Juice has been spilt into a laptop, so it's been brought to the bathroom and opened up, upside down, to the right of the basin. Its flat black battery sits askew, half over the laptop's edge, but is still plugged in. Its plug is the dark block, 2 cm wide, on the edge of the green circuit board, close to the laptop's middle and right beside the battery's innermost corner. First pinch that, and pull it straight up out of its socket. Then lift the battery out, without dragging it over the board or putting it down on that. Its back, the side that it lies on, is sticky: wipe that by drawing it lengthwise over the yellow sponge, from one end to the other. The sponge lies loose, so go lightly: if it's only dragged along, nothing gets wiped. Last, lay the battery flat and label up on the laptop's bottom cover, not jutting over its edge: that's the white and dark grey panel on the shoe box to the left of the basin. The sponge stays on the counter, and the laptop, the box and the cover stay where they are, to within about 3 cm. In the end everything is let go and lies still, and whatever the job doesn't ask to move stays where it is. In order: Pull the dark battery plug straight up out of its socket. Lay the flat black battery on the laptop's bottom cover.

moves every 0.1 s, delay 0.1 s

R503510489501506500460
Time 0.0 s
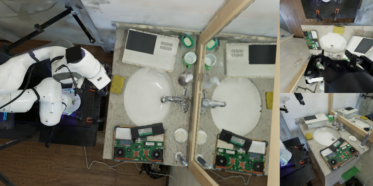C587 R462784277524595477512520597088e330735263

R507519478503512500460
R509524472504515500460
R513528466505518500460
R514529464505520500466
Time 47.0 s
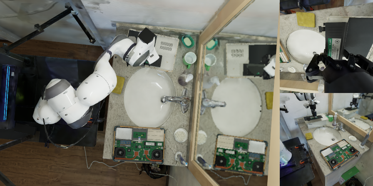C587 R507844326498600491517509598074e429733254

R528504539501504500490e535529518
R524504529500503500490
R520510520499503500490
R517515512499503500490
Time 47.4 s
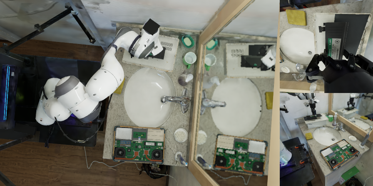C587 R512844337498600493517507598074e436739258

R515518507499504500490
R513518505499504500490
R513515504499504500490
R512510503499503499490
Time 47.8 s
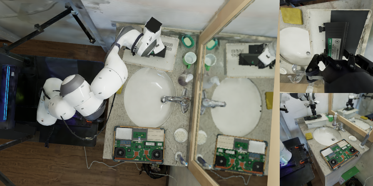C587 R513849340497600493518507598074e439742260

R511509502499503499490
R510509500499503498490
R509510499499503498490
R509511499499503498490
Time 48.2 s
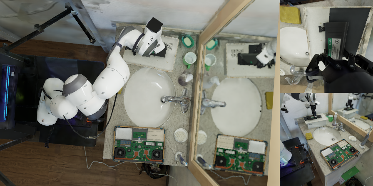C587 R514851340496600493518508598074e441744260

R509510500499503498490
R509508500500503498490
R509505501500503498490
R509505501500503498490
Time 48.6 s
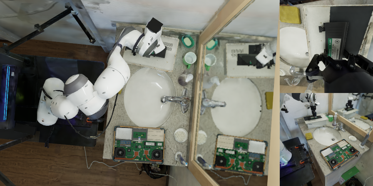C587 R514852340496600492518508598074e442745260

R509505501500503498490
R509505501500503498490
R508505501
R507504501
R505504500
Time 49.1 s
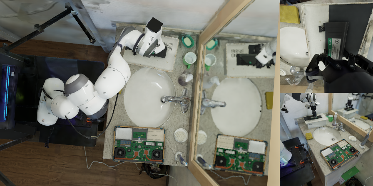C587 R515853340497600492520508598074e442745260

R504504500
R502504500
R502504500
R501504500
R501504499
R501503499500500500515
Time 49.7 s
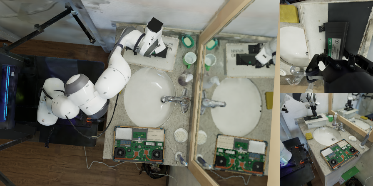C587 R516853340498600492521508597074e442746260

R501502499500500500515
R501502499500500500515
R500502500500500500508
R497491500
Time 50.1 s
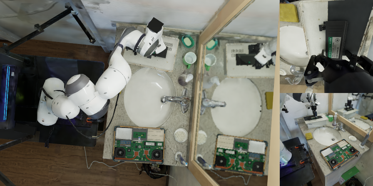C587 R517853340498600492521508597088e443746260

R496481500
R495457500
R493435499
R489442496
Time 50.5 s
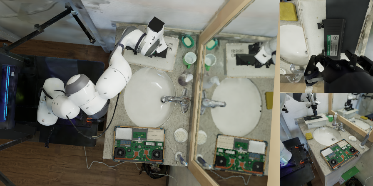C587 R519847342500600494523506597088e442745261

R487457493499498503500
R485478491498497504500
R485492491499497505500
R485497492499497505500
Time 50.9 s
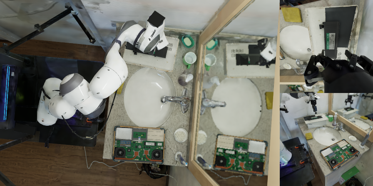C587 R520837342501600493523507597088e439742261

R486497493499498505500
R488497495499498503500
R491496496
R493497497
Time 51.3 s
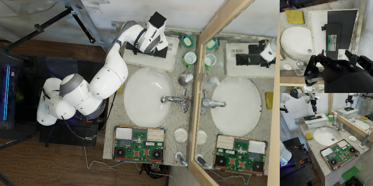C587 R517837341497600493521508597088e438741260

R496498497
R498499498
hold
hold
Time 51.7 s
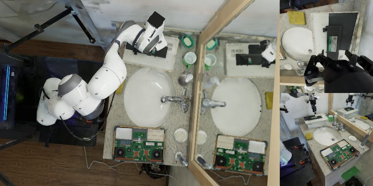C587 R516836340498600492520509598088e437740260

hold
hold
R502501501
hold
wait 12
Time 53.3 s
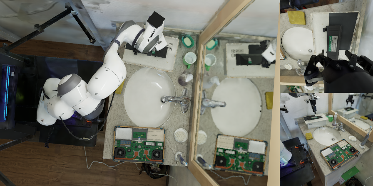C587 R516836340498600492520508598088e437740260

hold
hold
hold
hold
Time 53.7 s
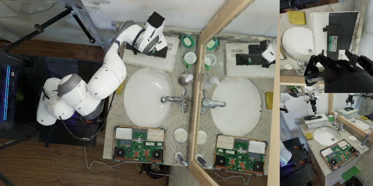C587 R516836340498600492521508597088e437740260

hold
hold
hold
hold
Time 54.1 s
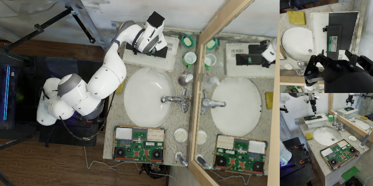C587 R516836340498600492521508597088e437740260

done
